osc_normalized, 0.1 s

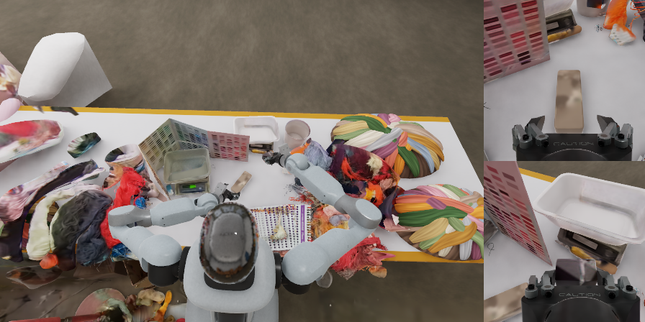R 636 -151 181, 56 36 -74, 53 -85 -1, 59. L 464 32 86, 60 -36 -71, -52 -86 -1, 82. Camera -94 -24 1378, 50 2 -87, 6 -100 2

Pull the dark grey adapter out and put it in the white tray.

[0.070, -0.021, 0.029, -0.008, 0.004, -0.079, 0.18, -0.062, 0.024, 0.064, 0.000, 0.000, 0.000, -0.65]
